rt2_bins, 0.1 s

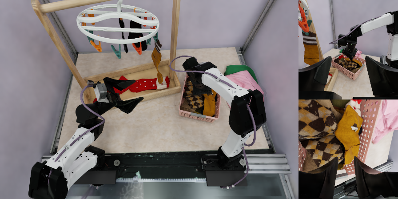R 327 -234 128, 32 -39 -87, -14 -92 36, 39. L 219 97 351, 37 -84 40, -92 -39 2, 83. Camera -158 16 955, 48 4 -88, 0 -100 -4

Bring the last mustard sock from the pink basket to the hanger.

0 128 128 128 128 128 128 144 128 128 128 128 128 128 10
